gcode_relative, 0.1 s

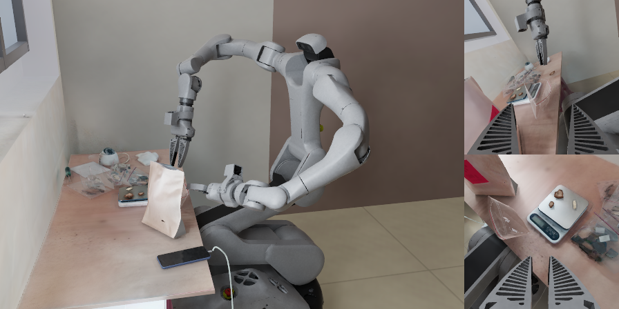R 210 -202 115, 27 26 -93, 53 -84 -8, 31. L 196 106 118, 22 -92 -32, -89 -5 -46, 103. Base. Camera 664 1619 834, -34 -88 -34, -93 36 0

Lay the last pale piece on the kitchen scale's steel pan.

T1 G91 G1 X-2.9 Y-10.8 Z-8.2 A-1.5 B1.7 C-1.4 S31.0
T2 G91 G1 X0.0 Y0.0 Z0.0 A0.0 B0.0 C0.0 S104.1
